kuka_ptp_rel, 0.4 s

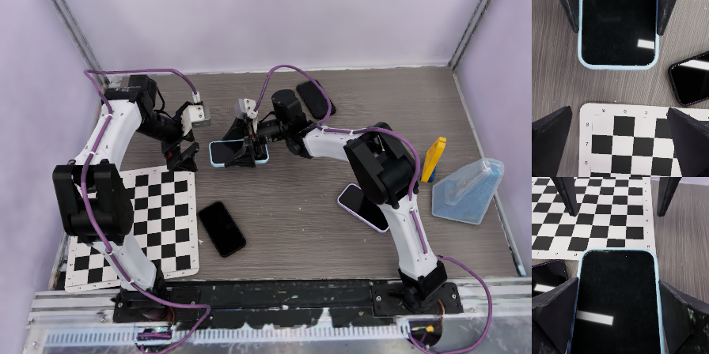R joints 35 129 86 27 -63 -13, 361 135 120, -17 98 -12, 99 17 -2, 75. L joints -1 100 86 -66 40 75, 345 217 144, 11 -65 -75, -98 -18 1, 90. Camera -202 12 948, 50 3 -86, -2 -100 -4

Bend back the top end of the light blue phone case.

R: PTP_REL {A1 0.00, A2 0.00, A3 0.00, A4 -0.07, A5 0.04, A6 0.15}
R: GRIP(60.2)
L: PTP_REL {A1 -2.44, A2 0.85, A3 -1.74, A4 4.27, A5 -0.37, A6 -2.57}
